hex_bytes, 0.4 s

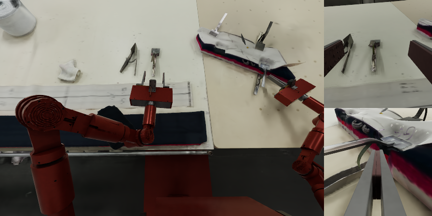R 617 669 393, -48 30 83, 87 0 50, 0. L -36 541 330, 4 31 95, 100 6 -6, 80. Camera 716, 0 95 30, 100 0 0

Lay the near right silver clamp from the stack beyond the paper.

7767BD9998017FC803FFF800800800800800800258
